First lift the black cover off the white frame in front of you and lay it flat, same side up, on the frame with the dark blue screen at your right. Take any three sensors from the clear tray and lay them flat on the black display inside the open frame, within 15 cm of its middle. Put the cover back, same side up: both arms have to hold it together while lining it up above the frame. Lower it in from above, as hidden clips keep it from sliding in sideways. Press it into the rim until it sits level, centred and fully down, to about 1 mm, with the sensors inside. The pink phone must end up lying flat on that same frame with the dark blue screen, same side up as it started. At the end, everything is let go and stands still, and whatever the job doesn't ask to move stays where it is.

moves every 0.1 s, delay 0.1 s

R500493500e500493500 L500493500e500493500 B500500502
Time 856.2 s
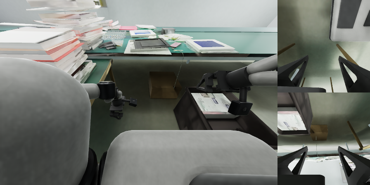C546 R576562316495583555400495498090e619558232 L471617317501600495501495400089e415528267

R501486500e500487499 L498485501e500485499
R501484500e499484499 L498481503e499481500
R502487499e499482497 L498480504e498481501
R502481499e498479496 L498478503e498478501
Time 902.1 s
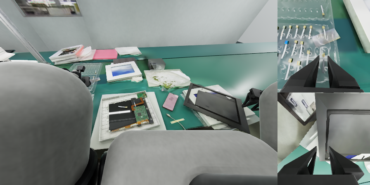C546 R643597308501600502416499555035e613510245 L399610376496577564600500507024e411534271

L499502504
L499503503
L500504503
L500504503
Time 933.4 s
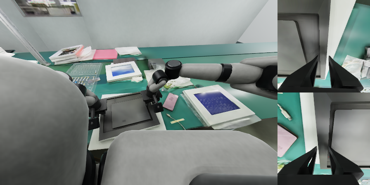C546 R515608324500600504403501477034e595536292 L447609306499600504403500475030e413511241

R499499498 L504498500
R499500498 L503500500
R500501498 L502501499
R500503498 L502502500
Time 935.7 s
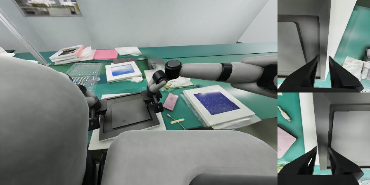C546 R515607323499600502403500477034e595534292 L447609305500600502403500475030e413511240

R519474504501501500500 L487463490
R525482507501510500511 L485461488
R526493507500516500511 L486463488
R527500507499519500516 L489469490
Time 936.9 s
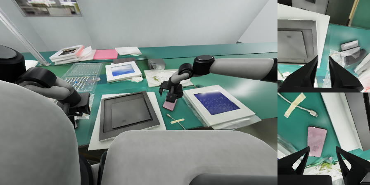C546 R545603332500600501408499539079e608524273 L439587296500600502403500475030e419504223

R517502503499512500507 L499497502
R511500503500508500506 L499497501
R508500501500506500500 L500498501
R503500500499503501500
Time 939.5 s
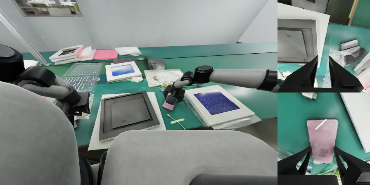C546 R553614335499600501416499554067e610529272 L438587296500600503403500475030e419504223

R500501498
hold
R500496499
R500492499
R500479499
R499467499
R502460501
R504460504
R528471501501498499490
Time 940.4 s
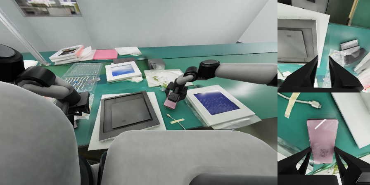C546 R553606333499600498416500554067e610525269 L438587296500600503403500475030e419504223

R547480497501497499490
R565488497501498500490e511490469
R570491498501498500490e510493472
R571497494500497500490
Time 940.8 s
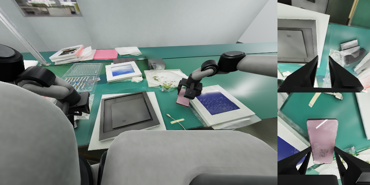C546 R572598333499600500413499548067e613520260 L438587296500600503403500475030e419504223

R571502490499497499490
R569497494500497499490
R568492497502497500490
R557500497501497500490
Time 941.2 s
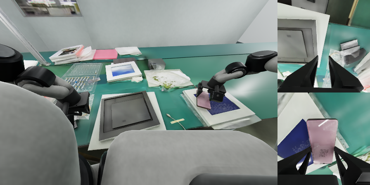C546 R600600329500600498410501543067e614518255 L438587296500600503403500475030e419504223

R547508496
R522514498
R504515502
R495510505
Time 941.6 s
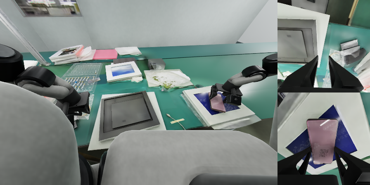C546 R617604326501600497410502543067e615520255 L438587296500600503403500475030e419504223

R496506504
R496503504
R496502504
R497501504501499500520
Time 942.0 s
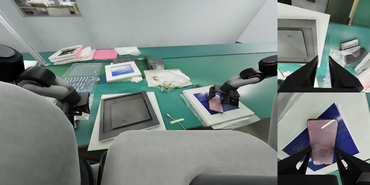C546 R617606327500600498409501542067e615521256 L438587296500600503403500475030e419504223

R498500504501499500520
R497500503501499500515
R497497503
R498493502
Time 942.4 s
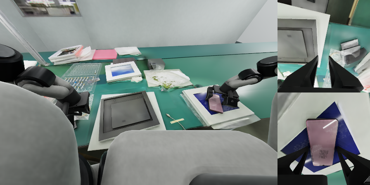C546 R617607327501600498409502542085e615521256 L438587296500600503403500475030e419504223

R500488502
R500475501
R500462502
R502460504
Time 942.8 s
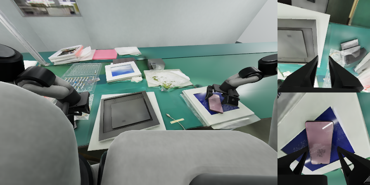C546 R614603327499600497409500541085e615520255 L438587296500600503403500475030e419504223

R505463503e501492492
R504475501e502495494
R502488496
R501501492
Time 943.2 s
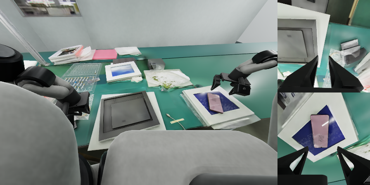C546 R616589330501600502409500542085e615516253 L438587296500600503403500475030e419504223

R500499497
R501499498
R501498498
R500499499
R500499499
hold
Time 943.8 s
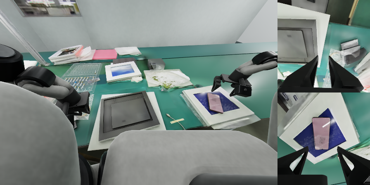C546 R616589328501600500409501541085e615516253 L438587296500600503403500475030e419504223

hold
hold
hold
hold
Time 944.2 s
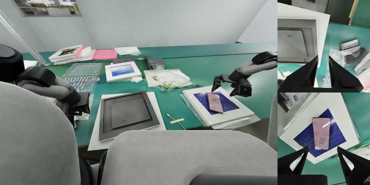C546 R616589328501600500409501541085e615516253 L438587296500600503403500475030e419504223

hold
hold
hold
hold
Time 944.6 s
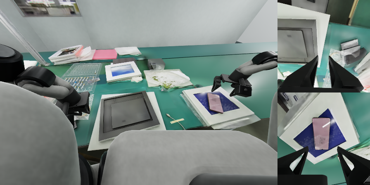C546 R616589328501600500409501541085e615516253 L438587296500600503403500475030e419504223

hold
hold
hold
hold
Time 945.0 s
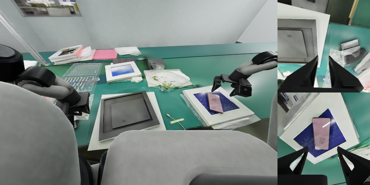C546 R616589328501600500409501541085e615516253 L438587296500600503403500475030e419504223

done
